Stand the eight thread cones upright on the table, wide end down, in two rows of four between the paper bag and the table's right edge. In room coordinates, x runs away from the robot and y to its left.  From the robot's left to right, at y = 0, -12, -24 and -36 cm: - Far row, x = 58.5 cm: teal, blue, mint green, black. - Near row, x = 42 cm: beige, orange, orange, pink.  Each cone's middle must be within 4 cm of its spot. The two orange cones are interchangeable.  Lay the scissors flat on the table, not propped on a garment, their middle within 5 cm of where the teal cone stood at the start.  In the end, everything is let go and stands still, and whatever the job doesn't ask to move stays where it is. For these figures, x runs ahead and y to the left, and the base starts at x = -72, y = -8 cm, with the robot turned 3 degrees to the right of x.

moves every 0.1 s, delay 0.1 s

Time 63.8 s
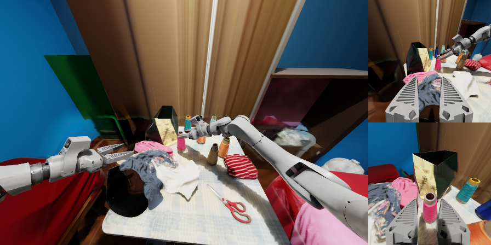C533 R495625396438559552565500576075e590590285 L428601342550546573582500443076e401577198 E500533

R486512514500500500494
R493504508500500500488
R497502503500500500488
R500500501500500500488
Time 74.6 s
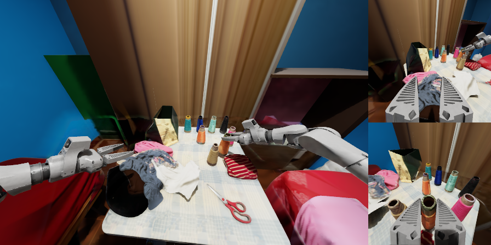C533 R570620384450558564579500562049e623576248 L428601342550546573582500443076e401577198 E500533

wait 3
R497498508
R495497517
R494494536
R494489551
R493487561
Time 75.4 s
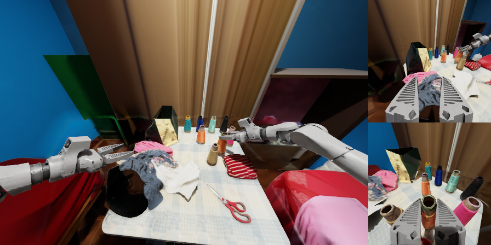C533 R567622391450560563579501562049e621577257 L428601342550546573582500443076e401577198 E500533

R490488563
R490497550
R492502537
R494509521
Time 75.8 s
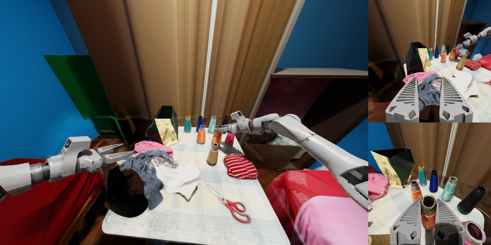C533 R565622411451559564579500561049e613579274 L428601342550546573582500443076e401577198 E500533

R495511511
R497511505
R497511502
R498508501
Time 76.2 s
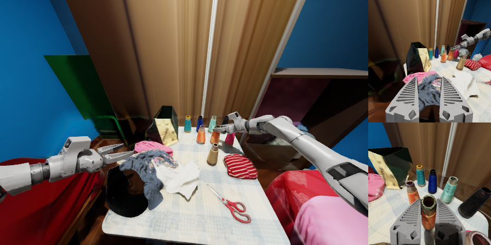C533 R564626416450558565579500561049e609581278 L428601342550546573582500443076e401577198 E500533

R498507500
R498505499500499499528
R498504499499499499528
R498504499499499500519
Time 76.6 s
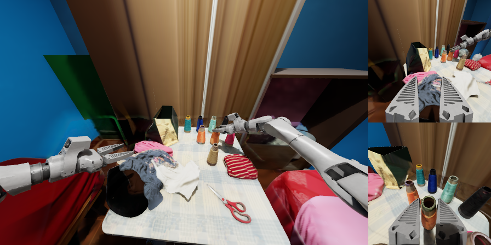C533 R564627416450558565579500561066e608581278 L428601342550546573582500443076e401577198 E500533

R499503499
R499503499
R499503499
R499502499
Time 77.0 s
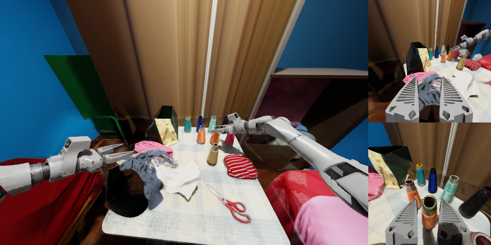C533 R563628416450558564579500562076e608581278 L428601342550546573582500443076e401577198 E500533

hold
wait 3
R501491499
R503481497
R506468485501499500500
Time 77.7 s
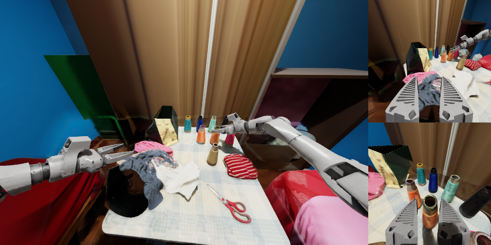C533 R563627415450559563579500562076e609580277 L428601342550546573582500443076e401577198 E500533

R509462473
R505475452499498499500
R501486439498497499500
R495497432498496499500
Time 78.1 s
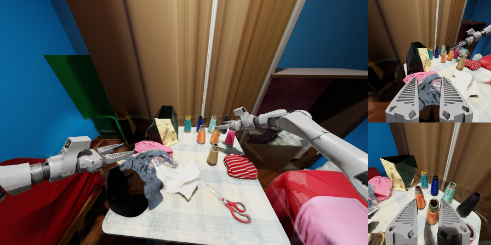C533 R565611404448556564577499564076e617576268 L428601342550546573582500443076e401577198 E500533

R493503430497497499500
R488508428497497499500
R486511425496497499500e500509443
R485518426495497500500e492517445
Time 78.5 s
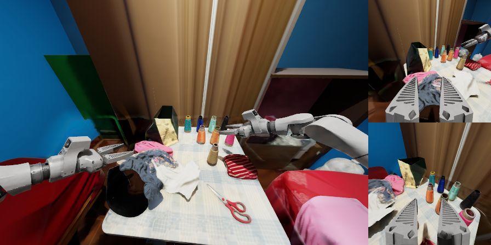C533 R563605380446556563575497566076e625572248 L428601342550546573582500443076e401577198 E500533

R487517432496497500500
R491514449497498500500
R494513463497498501500
R498507481
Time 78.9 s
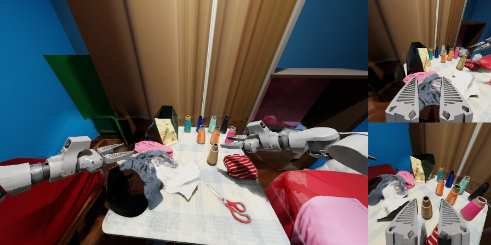C533 R559608358444558559572499569076e622577231 L428601342550546573582500443076e401577198 E500533

R499503493
hold
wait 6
R497504504
R493510508
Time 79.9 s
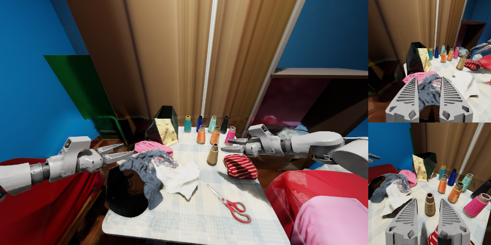C533 R559610355443558558572500570076e621577228 L428601342550546573582500443076e401577198 E500533

R486520516
R482525524
R481526528
R482523530
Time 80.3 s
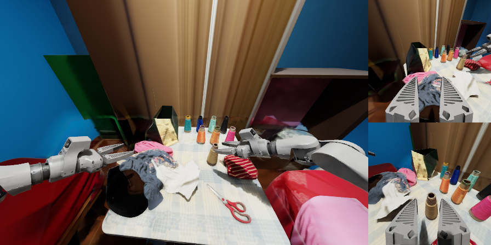C533 R552620360443559557571502570076e621579232 L428601342550546573582500443076e401577198 E500533

R488516525502501499494
R493508520502501499494
R497503511501501499488
R500499506501500500488
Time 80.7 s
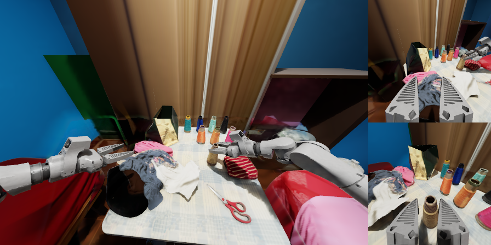C533 R546627367444559558572500570068e619581239 L428601342550546573582500443076e401577198 E500533

R501500502500500500488
R500501501500500500488
R500502500500500500488
R500502500500500500488
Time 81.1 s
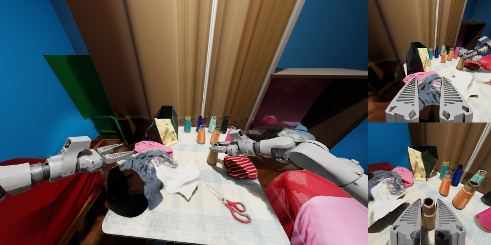C533 R547626368444558559572499569048e619582240 L428601342550546573582500443076e401577198 E500533

R500502500500500500488
R500502499499500500494
R500502499499500500494
R500493499499500500494
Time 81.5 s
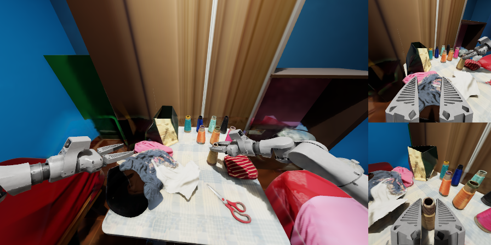C533 R546627369444558559572499569046e619582240 L428601342550546573582500443076e401577198 E500533

R500484499500500500504
R500476500
R499473501
R499484500
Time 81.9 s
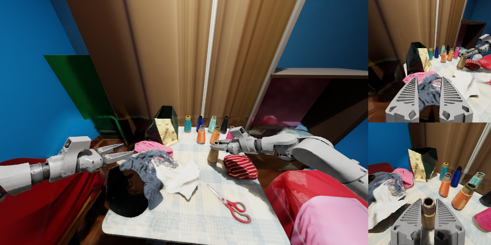C533 R547622368444559558572500569046e620581241 L428601342550546573582500443076e401577198 E500533

R499491502
R499495502
R499495502
R499495501
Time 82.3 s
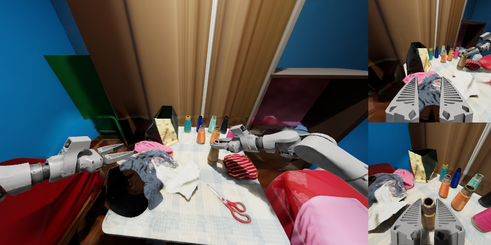C533 R547619368444559559572500569046e620580242 L428601342550546573582500443076e401577198 E500533

R499496501
R499496501
R500497501
R500497501
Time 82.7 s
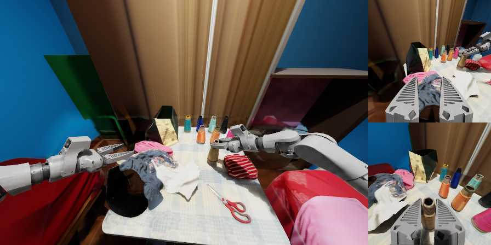C533 R547619368444558559572500569046e620580242 L428601342550546573582500443076e401577198 E500533

hold
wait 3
R492499507
R484499514499501500500
R473498528
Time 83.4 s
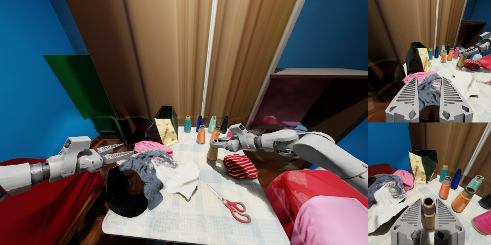C533 R544619370444558558572500569046e619581245 L428601342550546573582500443076e401577198 E500533

R465493543501503500500
R460486555503504500500
R456483559503504501500
R456485562502504500500
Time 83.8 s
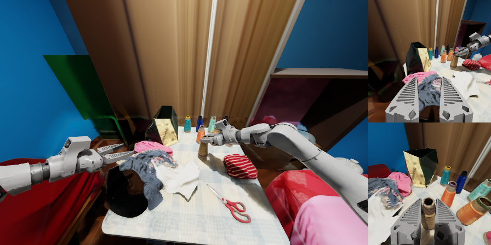C533 R530620384446560560574501567046e610586264 L428601342550546573582500443076e401577198 E500533

R455487562502503500500
R456490560502503501500
R458494559501503501500
R466503548
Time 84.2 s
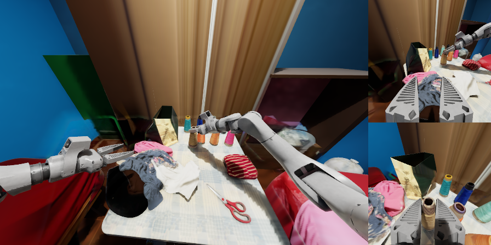C533 R513619406449559562578500563046e592589285 L428601342550546573582500443076e401577198 E500533

R473506539
R484513523
R490515513501501500500
R495515505
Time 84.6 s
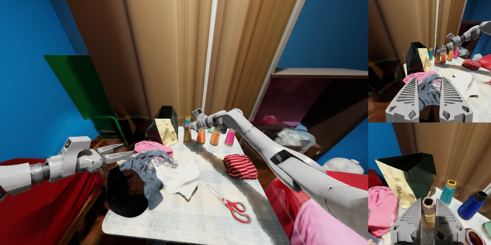C533 R504622420450558564578500562046e582586294 L428601342550546573582500443076e401577198 E500533

R496515501
R499514499
R499512498
R498510497499499500531
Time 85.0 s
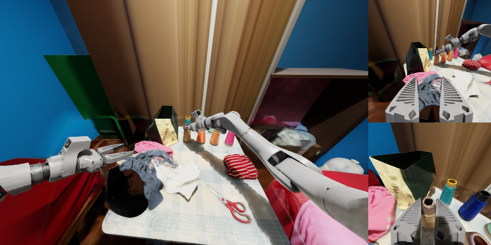C533 R504625421450558565579500561046e580587294 L428601342550546573582500443076e401577198 E500533

R498508497499499500531
R499507497499499499521
R499507497
R500506498
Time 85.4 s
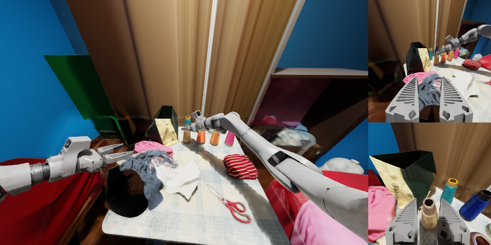C533 R503626421450558564579500562076e580587293 L428601342550546573582500443076e401577198 E500533

R500504499
R500502499
hold
hold
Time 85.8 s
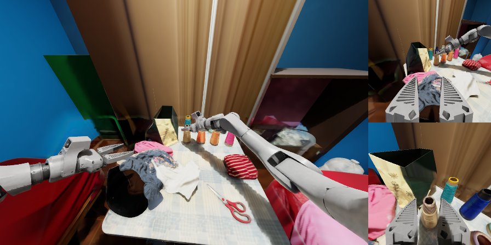C533 R503627421450559564578500562076e580587294 L428601342550546573582500443076e401577198 E500533

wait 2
R502491499499499499500
R504483497498497498500
R512474488493492493500
R521471480488489489500
R526469472486490485500
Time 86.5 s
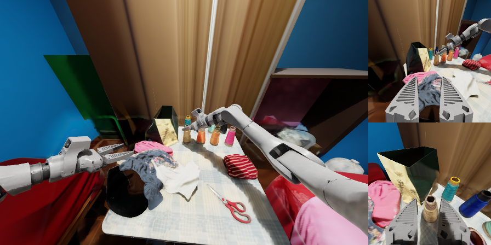C533 R506623416449567554573500568076e582580299 L428601342550546573582500443076e401577198 E500533

R526471465485492484500
R516477467488495487500
R510481475493499491500e515449517
R509484479495501492500
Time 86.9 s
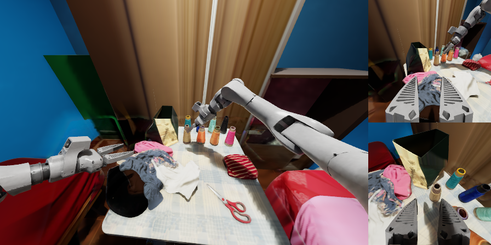C533 R513617400459585533565501576076e586560311 L428601342550546573582500443076e401577198 E500533

R510483481496502492500
R507484479496502492500
R505486476496503492500
R504487474496503492500
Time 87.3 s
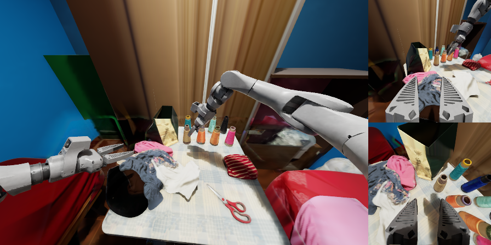C533 R515615388470592525566501575076e590545314 L428601342550546573582500443076e401577198 E500533

R502489471495503493500e500469504
R502492467495503493500
R501492465496503493500
R504498454495502494500
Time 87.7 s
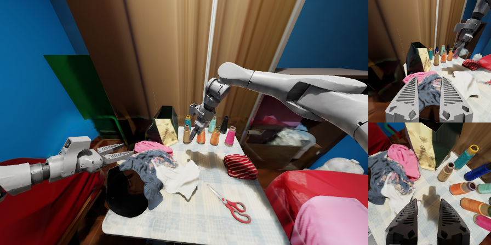C533 R517614373482597518569500572076e591534315 L428601342550546573582500443076e401577198 E500533

R507502446495502494500e518466491
R516510444496500495500e527472485
R519509447499498497500
R527517445499497499500
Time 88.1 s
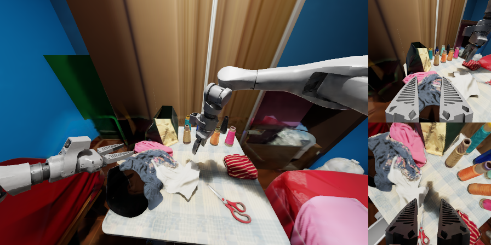C533 R522618351490599510570499572076e599525311 L428601342550546573582500443076e401577198 E500533

R532522444499496499500
R538524447499496499500e540504464
R540524447498496499500e538504460
R538518452499498499500
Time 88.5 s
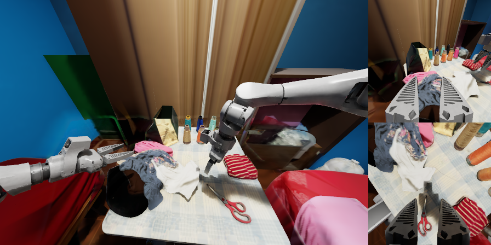C533 R536627329492599508565499576076e613528300 L428601342550546573582500443076e401577198 E500533

R539520451498499497500
R537524452496498496500
R532528453495498495500
R522525464496499496494e507501486
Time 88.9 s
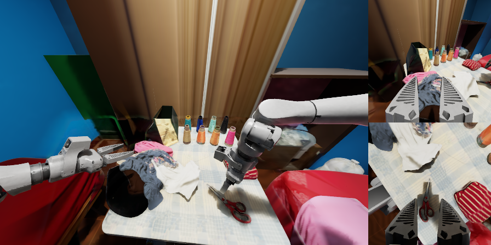C533 R551636310497600504562499578076e624532286 L428601342550546573582500443076e401577198 E500533

R512519475497499497494e502494496
R501504497500500499492
hold
hold
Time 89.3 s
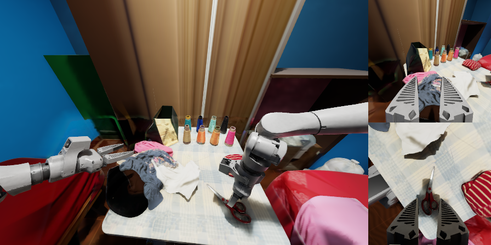C533 R556642302501600500561499579067e625532283 L428601342550546573582500443076e401577198 E500533

hold
hold
hold
hold
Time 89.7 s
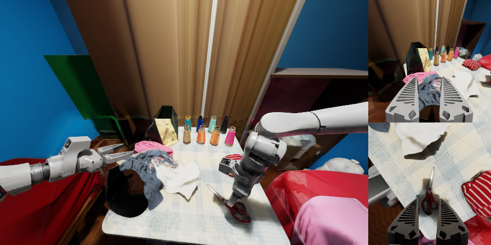C533 R556642302501600500562500579066e625532283 L428601342550546573582500443076e401577198 E500533

hold
R500511500500500500495
R501521500500500500495
R500534497
R500541494
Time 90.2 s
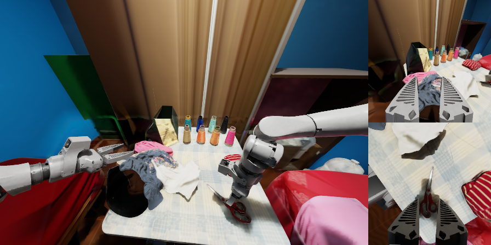C533 R556647303501600501562498579061e625534284 L428601342550546573582500443076e401577198 E500533

R500536493
R499527493e496507505
R499518495e497503504
R499513498
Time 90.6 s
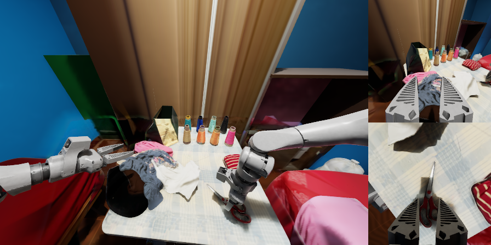C533 R556659302501600500562499578061e623539285 L428601342550546573582500443076e401577198 E500533

R499509498500500500495
R499508497500500500495
R500505498500499500495
R501503498500499500495
